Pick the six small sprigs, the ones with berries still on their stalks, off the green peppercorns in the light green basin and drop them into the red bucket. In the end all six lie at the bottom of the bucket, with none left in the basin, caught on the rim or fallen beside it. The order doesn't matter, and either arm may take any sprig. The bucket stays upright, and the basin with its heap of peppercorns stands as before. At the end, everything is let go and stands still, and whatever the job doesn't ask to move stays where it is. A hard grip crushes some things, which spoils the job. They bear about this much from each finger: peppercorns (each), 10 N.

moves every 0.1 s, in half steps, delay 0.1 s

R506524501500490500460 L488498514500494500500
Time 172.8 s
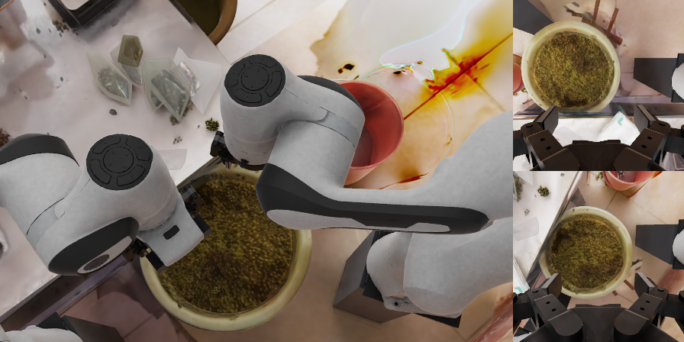C572 R500730324500600501594500466085e610644283 L464729297501600498423499436085e370644225

R510548501500478500460 L476498529500488500500
R520598501500458500460 L452494556500474500500
R528638502500440500460 L431492575500464500500
R528666504500430500465 L414490583502458502500
R524678503500426498474 L406490582502458502500
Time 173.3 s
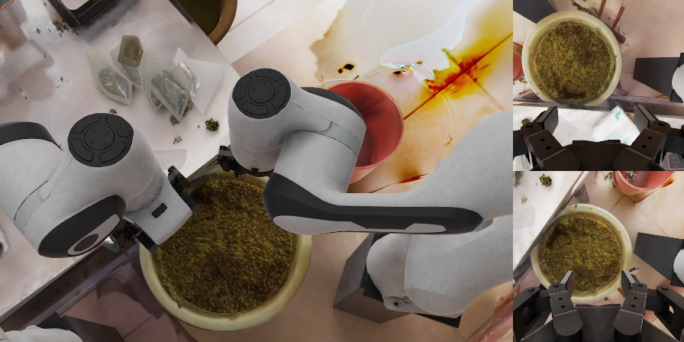C572 R502742325500600501599500486050e609644285 L457728305502600498431500427085e371644224

R509678507498424498484 L399490573500456502500
R496678512498424498492 L396488566500456502500
R494678513498424498500 L391488558500456502500
R496680514501424496500 L388486551499456504500
R507684511501424494500 L385486543499456504500
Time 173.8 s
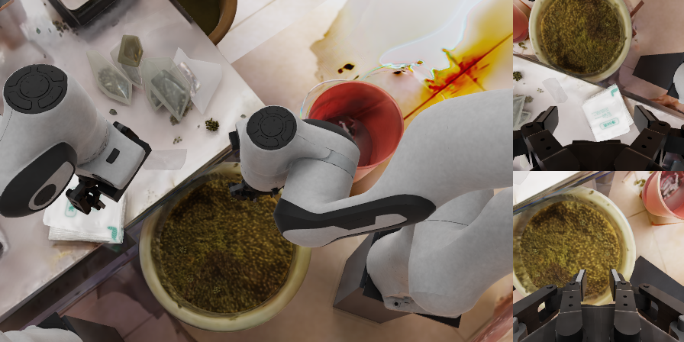C572 R503772326497600501595503532028e591638295 L439727320503600499454501411085e373644220

R515686510501424492500 L384486538499456504500
R525686506503424492500 L380488532500456502500
R536688503505424493500 L379488526498456502500
R540672500505434493500e264596584 L391490515498460502500
R546660492503446494500e297610609 L404490509497464504500
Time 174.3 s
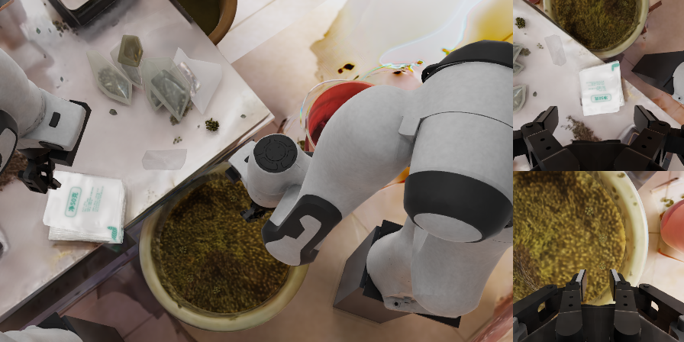C572 R506800326497600501572502570028e554640304 L417725328503600500480500402085e375645216

R535634493499466496500 L427492502497472504500
R521606495497482495500 L444492498499480504500
R505570497498490498500 L464494495499488504500
R492542497498494500500 L479496493497492504500
R492524499 L489496490
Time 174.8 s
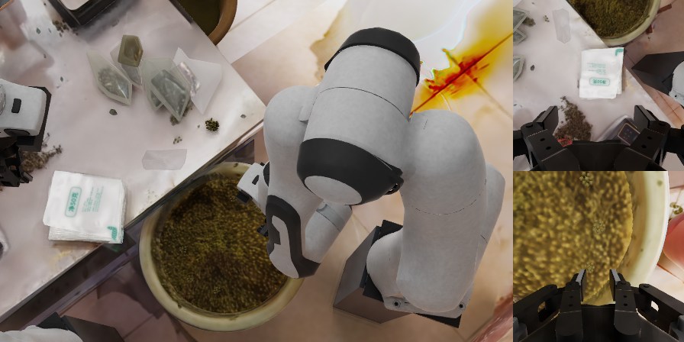C572 R512819325500600501558499581028e530653317 L405724330503600500494501400085e377646214

R494512499 L491498491
R498510502 L493498493
R502508502 L493498493
R502510502 L495498493
R502508500 L497498495
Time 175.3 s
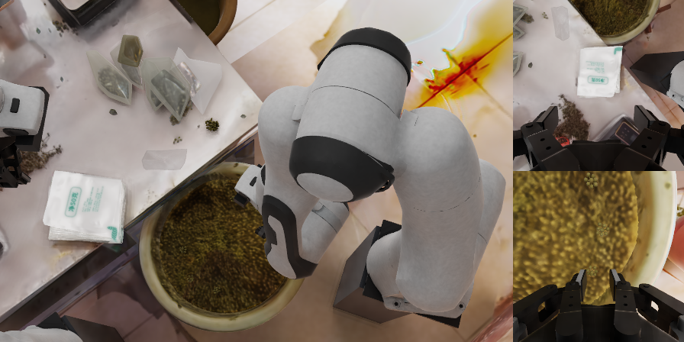C572 R511820325500600501557500582028e528655318 L405724330502600499496499400085e377646214

R500506500
hold
hold
hold
hold
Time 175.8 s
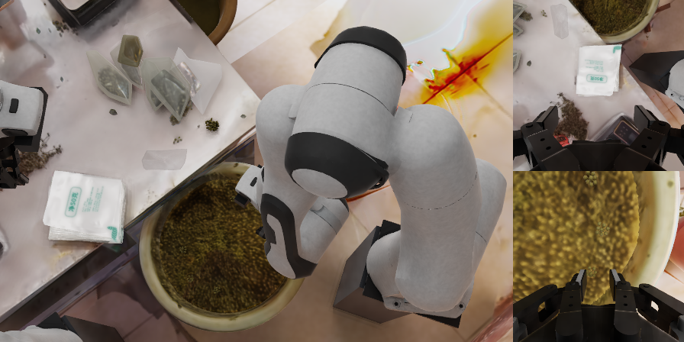C572 R511821325500600500557500582028e527656319 L404724329502600499496499400085e377646213

hold
R498500498
R495500495
R493502493
R491506491
R491508489
R491512489
R493516491
R495520493
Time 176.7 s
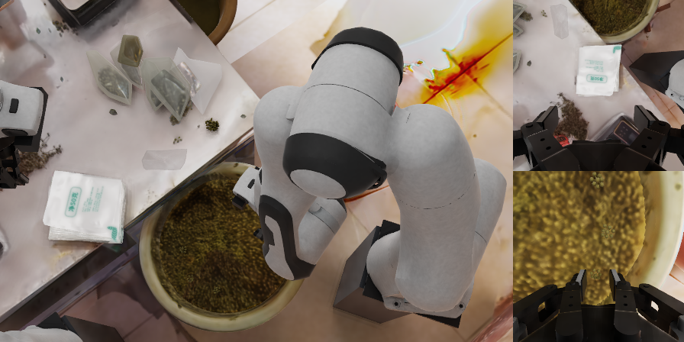C572 R510822324499600500556501583028e526657320 L404724329502600499496499400085e377646213

R497520494
R499520496
R499520496
R499518496
R499518496
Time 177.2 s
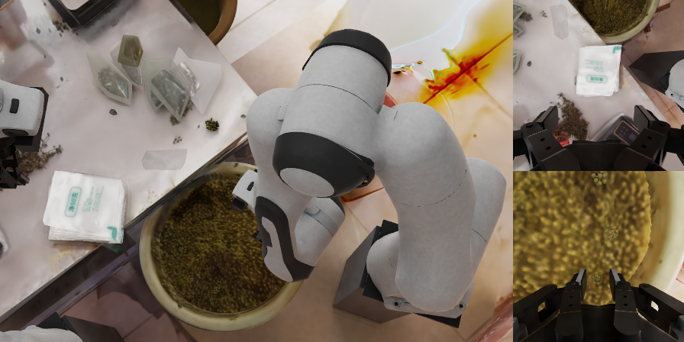C572 R509825324499600500556501583028e523660321 L404724329502600499496499400085e377646213

R499518496
R498518498
R496520497
R500500500500500500500
hold
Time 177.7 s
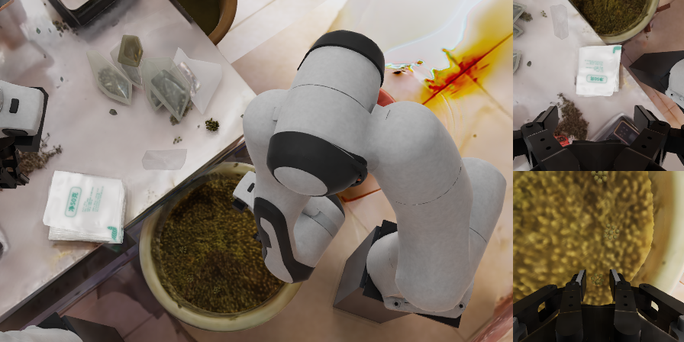C572 R509826324499600500556500583028e522662322 L404724329502600499496499400085e377646213

hold
hold
R500498500500500500489
R500498500500500500489
R500498500500500500491
hold
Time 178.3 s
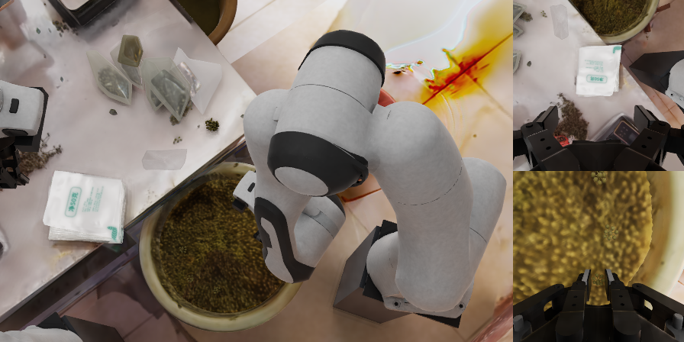C572 R509826324499600500556500583017e522661321 L404724329502600499496499400085e377646213

R500488498
R500476498
R500454498
R502432498
R505436497
R507446495
R511462493
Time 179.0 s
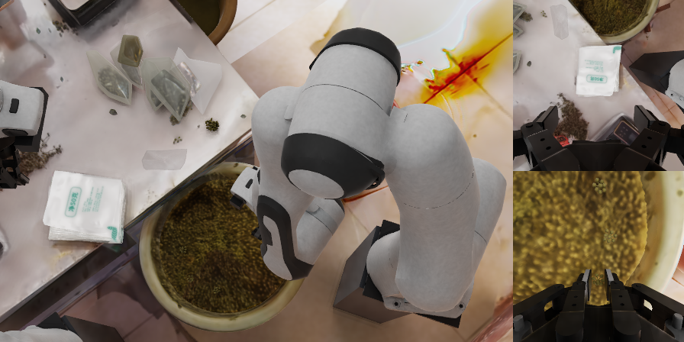C572 R508821325498600500556501583017e526657319 L404724329502600499496499400085e377646213

R513476492
R511482491
R511486491
R507486493
R503488496
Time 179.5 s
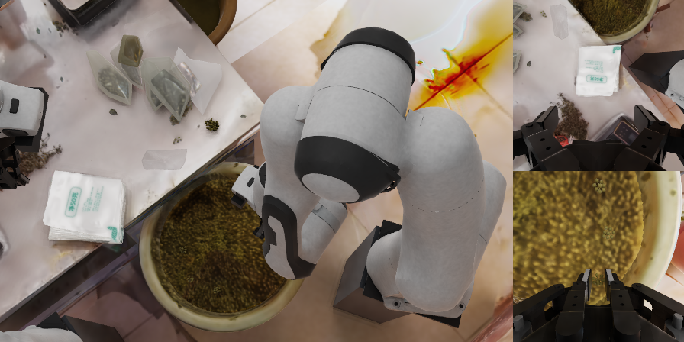C572 R509819324499600500555501583017e530654317 L404724329502600499496499400085e377646213

R500492498
hold
hold
hold
R500504500
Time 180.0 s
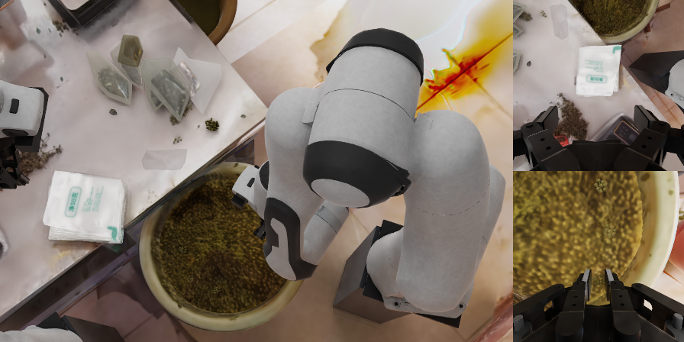C572 R509817324499600500555501583017e531652316 L404724329502600499496499400085e377646213

R500504500
R500504500
R500504500
R500504500
R500504502
R500504502
R500504502
R500504502
R500504502
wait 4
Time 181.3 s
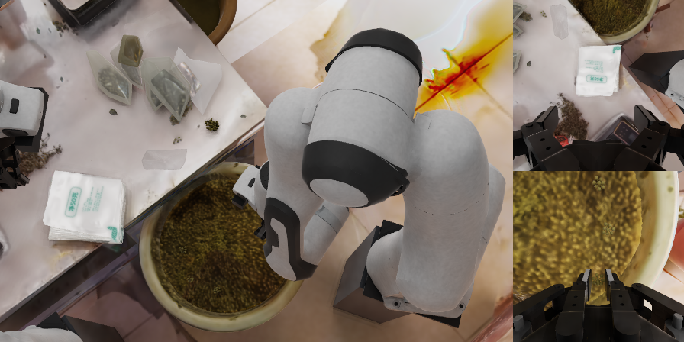C572 R510817324499600500556500583017e531652316 L404724329502600499496499400085e377646213

hold
hold
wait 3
R513488524
R524476548
R550470588
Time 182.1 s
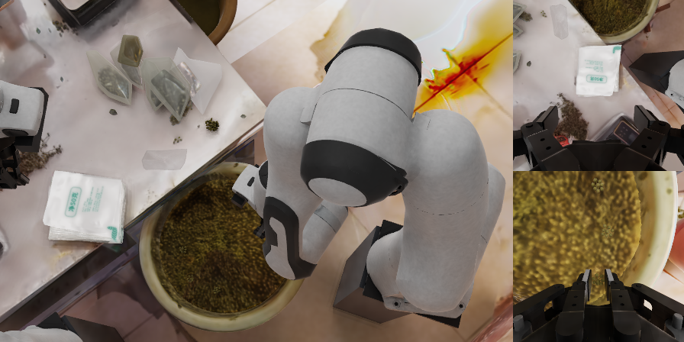C572 R510817325499600500557500582017e532652317 L404724329502600499496499400085e377646213

R575464617
R599468633
R613472635
R620480626
R619488615
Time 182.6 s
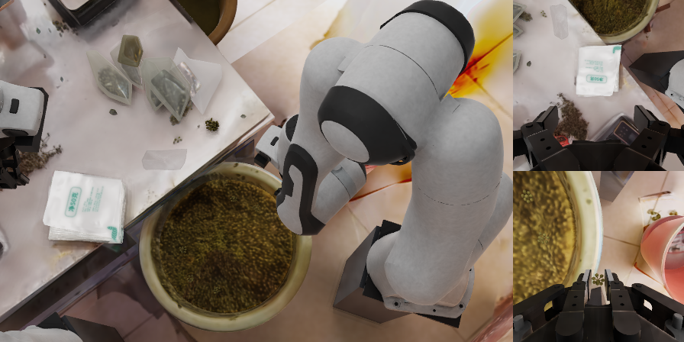C572 R523815348499600501558500582017e542650327 L404724329502600499496499400085e377646213

R616498613498494498500
R609506616498494498500
R602518621498494500500
R598532623498494500500
R596554622496494499500
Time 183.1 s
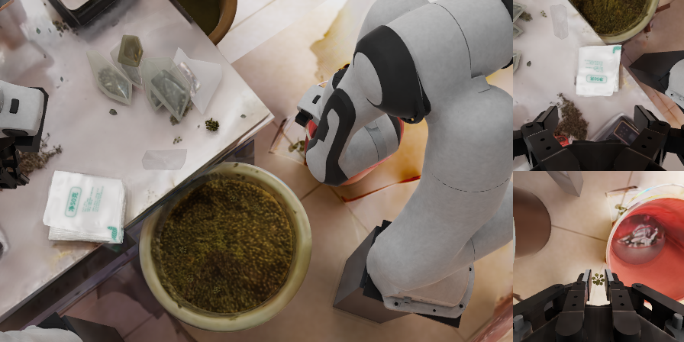C572 R545815371499600502558499582017e557651339 L404724329502600499496499400085e377646213

R594570620496494499500
R584596611496494499500
R575614601496494501500
R552624576496494501500
R535626555496494501500
